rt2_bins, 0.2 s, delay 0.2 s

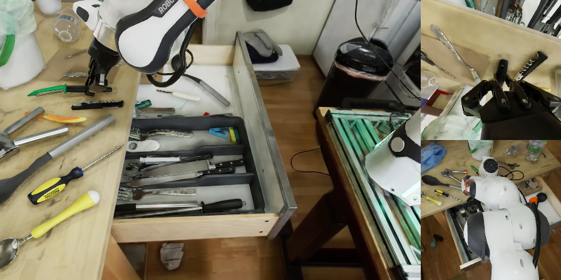R 796 -163 239, 54 -1 -84, -27 94 -19, 25. Camera 501 367 666, -4 -65 -76, -100 -1 6

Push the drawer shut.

0 128 129 128 128 128 128 131
